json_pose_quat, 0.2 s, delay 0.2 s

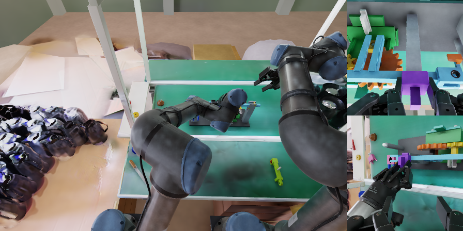R 574 -396 364, 16 56 -81, 1 -82 -57, 59. L 630 -247 184, 62 0 -78, 0 100 -1, 35. Camera -85 -1 914, 65 2 -76, 3 -100 -1
{"right": {"position": [0.574, -0.396, 0.364], "rotation": [0.298, -0.951, 0.022, -0.080], "gripper": 0.059}, "left": {"position": [0.630, -0.247, 0.184], "rotation": [0.331, -0.002, 0.944, -0.002], "gripper": 0.035}}

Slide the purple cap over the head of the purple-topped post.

{"right": {"position": [0.574, -0.395, 0.364], "rotation": [0.299, -0.951, 0.022, -0.080]}, "left": {"position": [0.634, -0.247, 0.183], "rotation": [0.330, -0.002, 0.944, -0.002], "gripper": 0.000}}
